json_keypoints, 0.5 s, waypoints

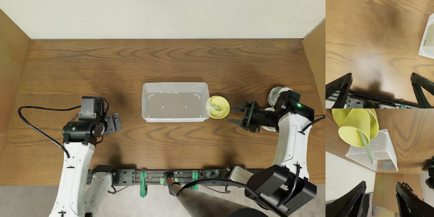R 241 -248 204, 31 64 -70, -93 36 -8, 48. L 206 261 182, 31 8 -95, 24 -97 0, 92. Camera 32 31 911, 32 0 -95, 0 -100 0
{"right": {"points": [203.5, -324.6, 287.9, 272.2, -259.7, 206.6, 209.3, -235.4, 201.0]}, "left": {"points": [168.5, 251.8, 295.1, 219.4, 206.4, 181.5, 192.8, 315.5, 181.5]}}

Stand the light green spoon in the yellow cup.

{"right": {"points": [200.8, -325.6, 294.4, 271.9, -260.1, 215.5, 208.7, -237.0, 207.0]}, "left": {"points": [168.7, 251.8, 295.2, 219.5, 206.1, 181.5, 192.7, 315.9, 181.5]}}
